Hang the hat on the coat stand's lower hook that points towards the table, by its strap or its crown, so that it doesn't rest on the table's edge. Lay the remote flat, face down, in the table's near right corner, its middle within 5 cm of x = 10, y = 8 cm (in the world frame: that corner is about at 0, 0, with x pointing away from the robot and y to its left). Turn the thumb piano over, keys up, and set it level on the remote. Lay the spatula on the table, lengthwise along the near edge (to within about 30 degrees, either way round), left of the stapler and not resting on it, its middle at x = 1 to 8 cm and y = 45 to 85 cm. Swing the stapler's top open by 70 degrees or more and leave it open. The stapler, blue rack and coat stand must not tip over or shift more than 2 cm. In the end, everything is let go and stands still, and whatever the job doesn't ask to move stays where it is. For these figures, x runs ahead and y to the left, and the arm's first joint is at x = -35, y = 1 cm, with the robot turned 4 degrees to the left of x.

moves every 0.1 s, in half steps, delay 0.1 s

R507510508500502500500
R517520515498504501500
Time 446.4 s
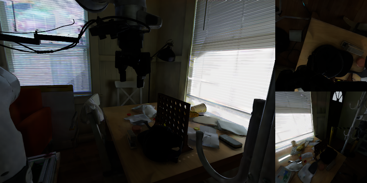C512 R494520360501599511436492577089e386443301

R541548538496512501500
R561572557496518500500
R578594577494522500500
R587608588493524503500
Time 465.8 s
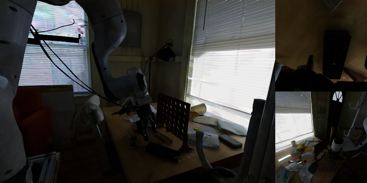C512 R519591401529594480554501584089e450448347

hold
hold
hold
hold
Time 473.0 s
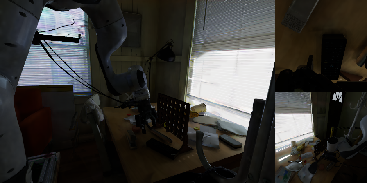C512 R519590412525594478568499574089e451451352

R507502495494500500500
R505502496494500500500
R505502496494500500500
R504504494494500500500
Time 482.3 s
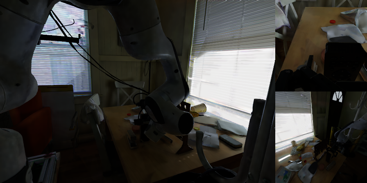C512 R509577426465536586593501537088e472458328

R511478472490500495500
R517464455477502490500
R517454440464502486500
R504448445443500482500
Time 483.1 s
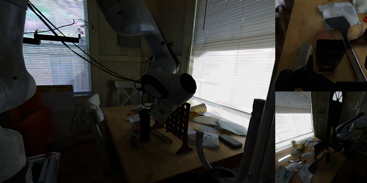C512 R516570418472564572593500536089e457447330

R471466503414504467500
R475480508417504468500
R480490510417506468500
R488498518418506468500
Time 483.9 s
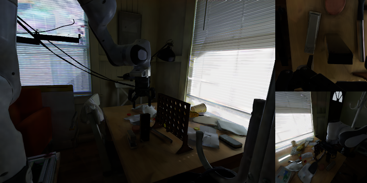C512 R506562425503600492593500538089e442443343

R516528530417506468500
R520538529416506467500
R522544528415506465500
R524542527422506466500
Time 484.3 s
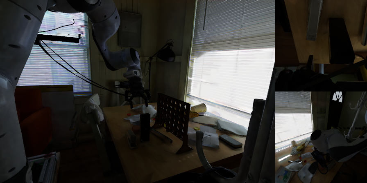C512 R504564428517587453593502537089e448454360

R526540526430506470500
R526528522447506476500
R526516518460506481500
R526502511475504486500
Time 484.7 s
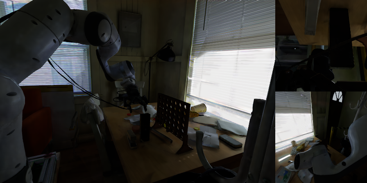C512 R504571431527564428593502536089e450471379

R524490506486504491500e492544533
R520484503491502493500
R517482500493502494500
R508486499493502498500
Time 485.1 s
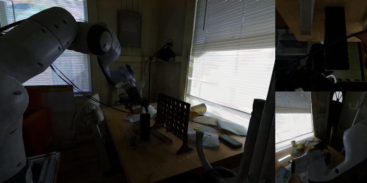C512 R506572432528559425594500535089e449478384

R505490496493502498500
R503494497
hold
hold
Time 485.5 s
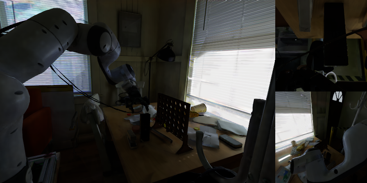C512 R507571432528557423594500534089e449479385

hold
hold
hold
hold
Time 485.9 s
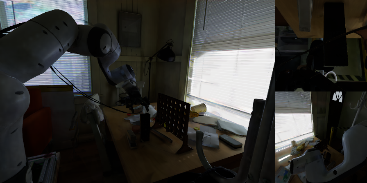C512 R507571432528556422594500534089e449480385

hold
R505506490
R509512479
R516526459
R522540442
R524544441
R523540444
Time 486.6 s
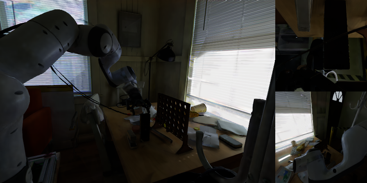C512 R509574428527555421594501533089e449480385

R515524457506496500500e497460477
R510512470507496497500e490460480
R501504480507496497493
R493500488506496500492
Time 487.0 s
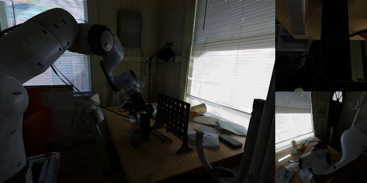C512 R512578422527554421594501533087e451479384

R490500491506498500487
R490502491506498500492
R491502493507498502487
R491504493507498502493
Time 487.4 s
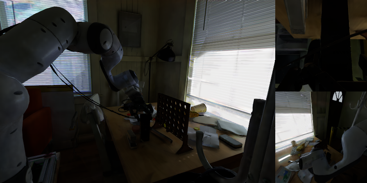C512 R512578422528554421594501534073e450478383

R490502491504500500495
R491502488
R492504490
R495506493
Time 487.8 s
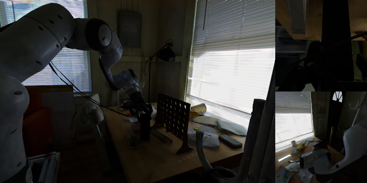C512 R512578421529556423594501535066e450476382

R497506497
R500504500
hold
R501502504
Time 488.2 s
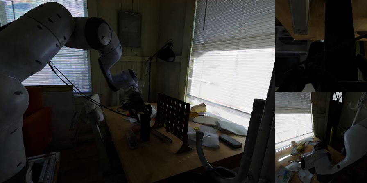C512 R511578420529556422594500535066e449475382

R501502504502500499460
R501502504500500500460
R501500504500500500460
R501500502500500500460e491502506
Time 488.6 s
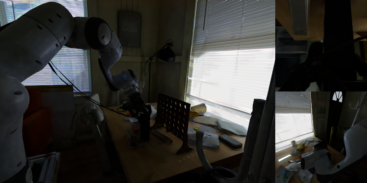C512 R511578420529557423594500535053e449475382

R501500502500500500460e491502506
R501500502500500500460
hold
hold
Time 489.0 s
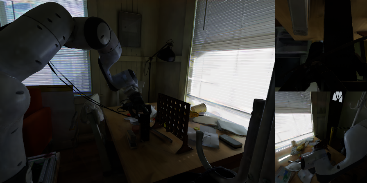C512 R511578421529556423594499534053e449475382

hold
hold
hold
hold
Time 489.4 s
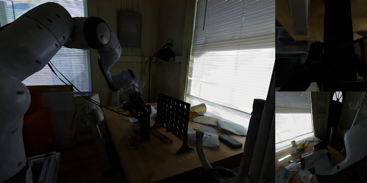C512 R511578421529556423594499534053e448475382

R503488501
R503478501
R505452496503500503490
R505430491509498505490
